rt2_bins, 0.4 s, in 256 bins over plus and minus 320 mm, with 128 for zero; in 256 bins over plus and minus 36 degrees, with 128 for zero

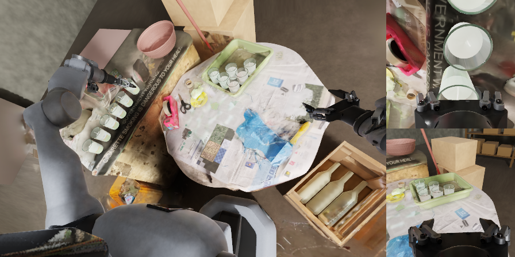R 524 -364 271, 76 45 -47, 51 -86 0, 89. L 684 535 252, 36 -9 -93, 25 97 0, 69. Camera 151 -217 868, 36 40 -84, 17 -91 -37

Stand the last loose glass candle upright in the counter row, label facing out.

0 128 128 128 128 128 128 0 127 128 125 128 129 129 1
